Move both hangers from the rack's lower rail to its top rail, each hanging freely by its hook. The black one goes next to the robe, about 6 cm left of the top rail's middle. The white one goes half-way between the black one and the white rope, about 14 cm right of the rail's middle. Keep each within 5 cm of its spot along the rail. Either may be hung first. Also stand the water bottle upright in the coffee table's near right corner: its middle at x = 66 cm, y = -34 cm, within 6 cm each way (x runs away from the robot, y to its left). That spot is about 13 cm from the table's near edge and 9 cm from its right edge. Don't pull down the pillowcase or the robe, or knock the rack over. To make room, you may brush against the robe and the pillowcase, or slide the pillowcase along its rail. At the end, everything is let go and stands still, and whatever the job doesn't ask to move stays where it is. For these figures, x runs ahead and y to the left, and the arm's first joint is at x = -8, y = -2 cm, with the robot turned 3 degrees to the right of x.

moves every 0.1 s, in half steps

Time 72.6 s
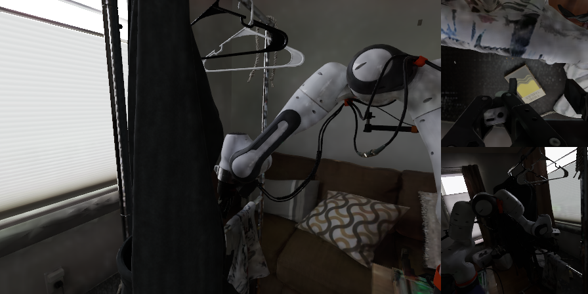C511 R497614441487599504456498410055e592488385

R404590538479520457508
R420584538481520455508
R442562537485518463508
R449554534488516469500
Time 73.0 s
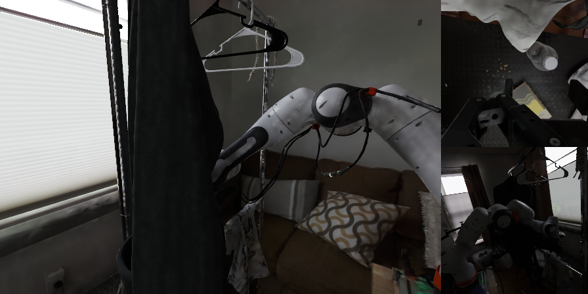C511 R487625442504600495450498413063e577505391

R459548529491514473500
R474528527494512480500
R484514526497510486500
R495502523500508493500
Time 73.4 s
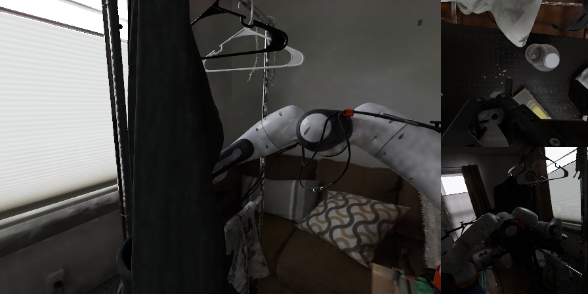C511 R481631443512599490447498415063e569520392

R505492519501506494500
R509488515501506494500
R513488510500504493500
R512490507500504493500
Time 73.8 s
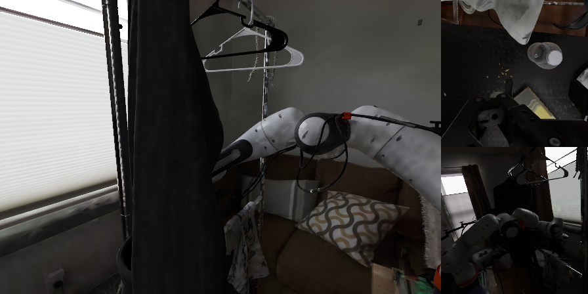C511 R481631445513599490446499416063e568523393

R507496504
hold
R501504498
R501504498
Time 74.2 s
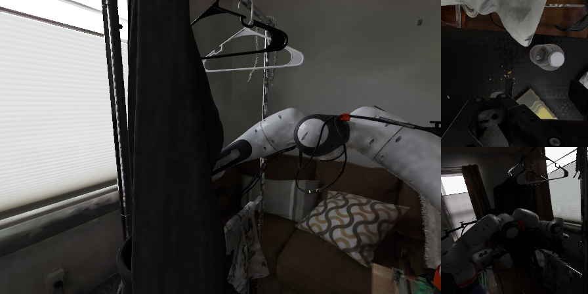C511 R481630445515598490445500417063e568524393

hold
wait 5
R497524486500494500500
R493548473500488500500
R488586451500480500500
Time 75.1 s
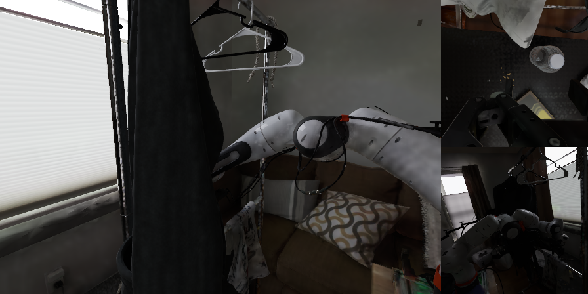C511 R481633444516598490446501416063e567525392

R482614437501474503500
R480626434500470504500
R481624435500470504500
R484598450500476504500
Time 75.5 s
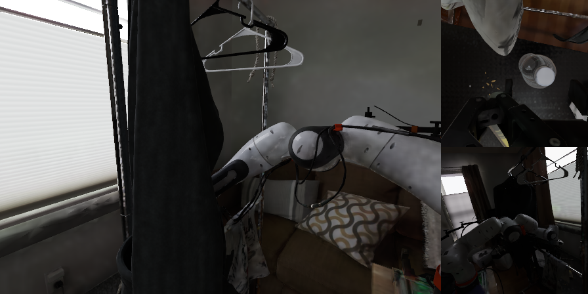C511 R479651434519598492457501410063e564531391

R486572466500480504500
R489540484501486505500
R490516496501490505500
R489506503501494505500
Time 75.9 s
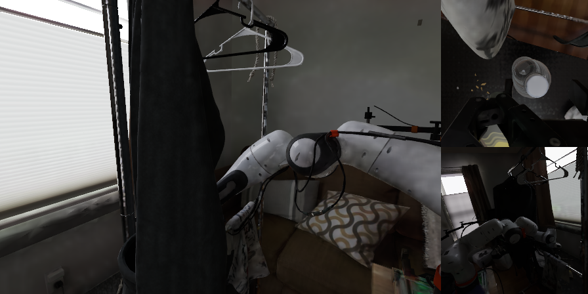C511 R479657430519598493462501408063e562535390

R490502501501494505500
R490502501501496505500
R490502501501496505500
R493502500
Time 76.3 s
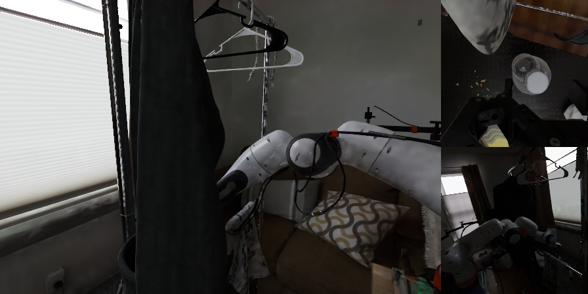C511 R478657431518598494463501407063e562535390

R498502499
R502502497
R502502497
R503502495
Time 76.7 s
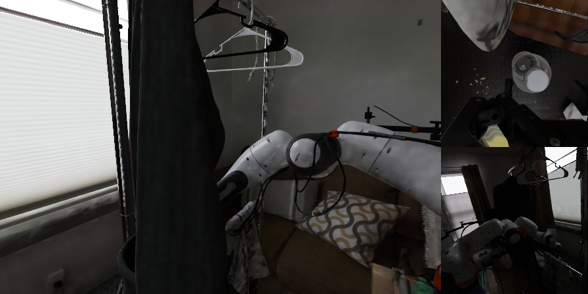C511 R477658431517598494464501407063e562535390

R502500497
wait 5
R500514500
R500532500
R500546500
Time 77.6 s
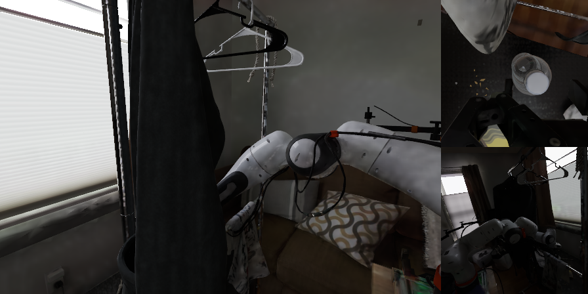C511 R478659430517598494464501407063e562536390

R498556499
R495546501
R491532504
R487518506
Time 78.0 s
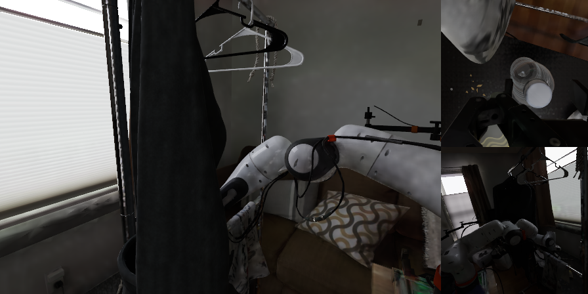C511 R479664429518598493464500407063e562538390

R485510509
R487508511
R490508508
R494508506
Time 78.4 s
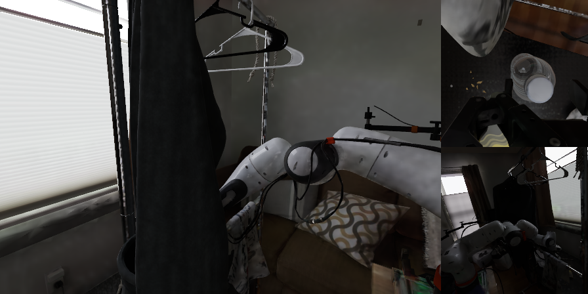C511 R478665430517598494463500407063e561540389

R498504503
hold
R503496499
R505494499
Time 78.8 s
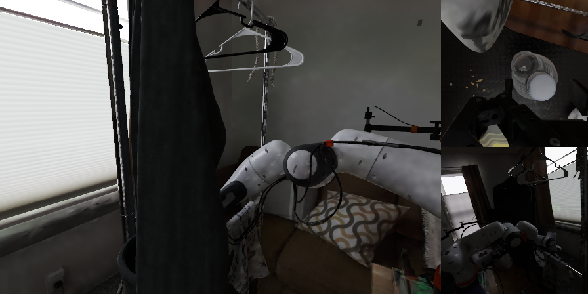C511 R477666431516599494463500407063e561542389

R505494499
R504496498
R504496498
R504498498
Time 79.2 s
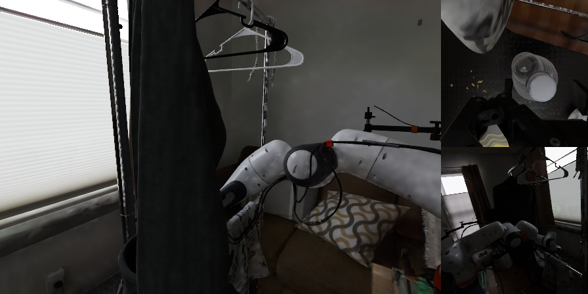C511 R477666431517598494463500407063e561542389

R502498497
R501498498
R501498498498500499460
R501498498498500499460
R501498498499500502460
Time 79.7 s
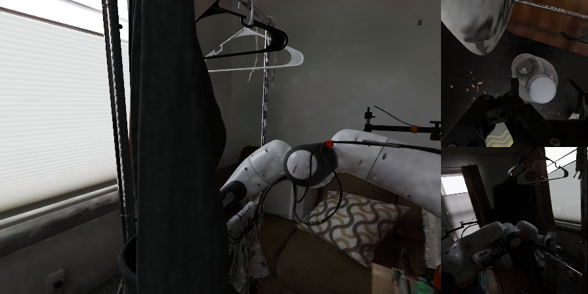C511 R478666430517598494463500407051e561542389

R498498499499500502460
R498498499499500502460
R498498499499500502468
R498498499499500502470
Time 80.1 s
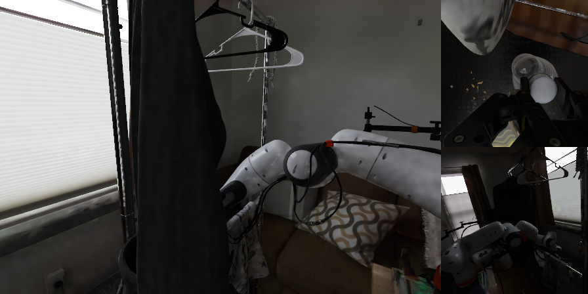C511 R478666430517598494464500407030e561542389

R498498499499500502470
R498498499499500502470
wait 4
R503474502
R504448505
R510438525500494500490
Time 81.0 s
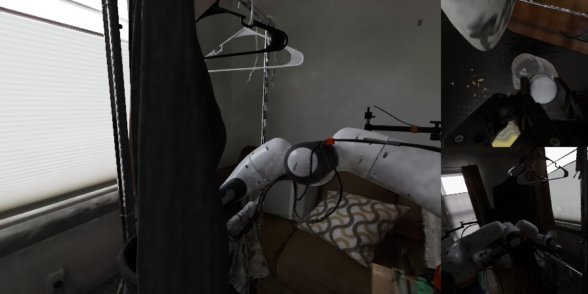C511 R477664431516598493464500407030e561541390

R519438545500488500490
R532456562499484497490
R539476571498482496490
R540490576498482496490
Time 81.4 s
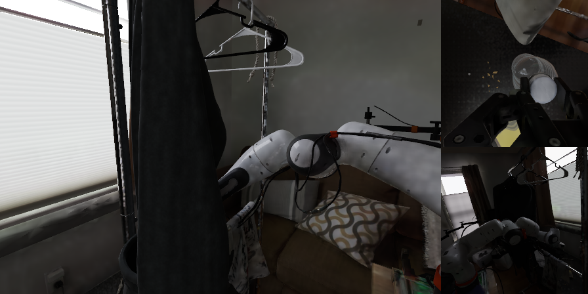C511 R480655441515599495471499404030e564536392

R535498580499480497490
R529500583501480498490
R527504587502480497490
R527508587502480497490
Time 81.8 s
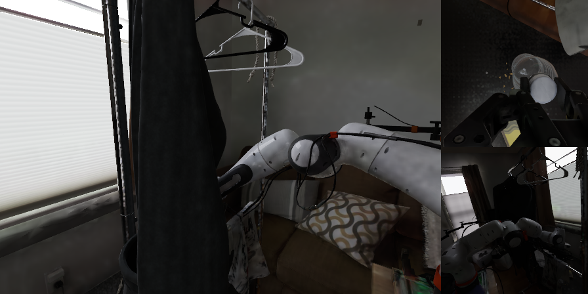C511 R485653452515599495481498402030e567538396

R528512588502480497490
R533514588504480498490
R537516588504480498490
R542516584504480498490
